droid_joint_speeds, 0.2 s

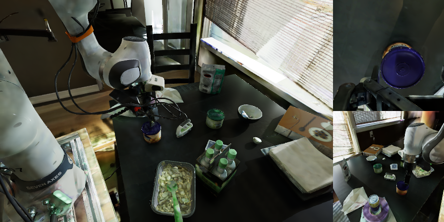R joints 12 3 5 -162 -2 165 4, 350 112 129, 0 0 -100, -29 96 0, 88. Camera 156 -401 641, 39 66 -65, 86 -52 -1

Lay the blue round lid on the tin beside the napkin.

[0.08, -0.34, -0.07, -0.06, 0.05, -0.28, -0.04, 0.00]
